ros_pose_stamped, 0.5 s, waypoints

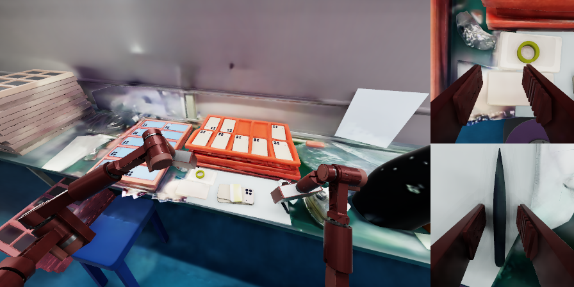R 565 -302 23, 26 5 -96, 20 -98 1, 31. L 666 151 131, 42 -9 -90, -20 -98 0, 39. Base. Camera 219 0 646, 77 0 -64, 0 -100 0
right_pose: {position: {x: 0.5649, y: -0.3023, z: 0.0226}, orientation: {x: -0.986, y: -0.101, z: -0.132, w: 0.010}}
right_gripper: {position: 0.0308}
left_pose: {position: {x: 0.6659, y: 0.1509, z: 0.1314}, orientation: {x: 0.971, y: -0.099, z: 0.217, w: 0.023}}
left_gripper: {position: 0.0390}
base: {forward: 0.0000, left: 0.0000, turn_left: 0.000}

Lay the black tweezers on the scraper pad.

right_pose: {position: {x: 0.5650, y: -0.3005, z: 0.0202}, orientation: {x: -0.987, y: -0.101, z: -0.127, w: 0.012}}
right_gripper: {position: 0.0043}
left_pose: {position: {x: 0.6663, y: 0.1512, z: 0.1319}, orientation: {x: 0.972, y: -0.098, z: 0.214, w: 0.023}}
left_gripper: {position: 0.0400}
base: {forward: 0.0000, left: 0.0000, turn_left: 0.001}
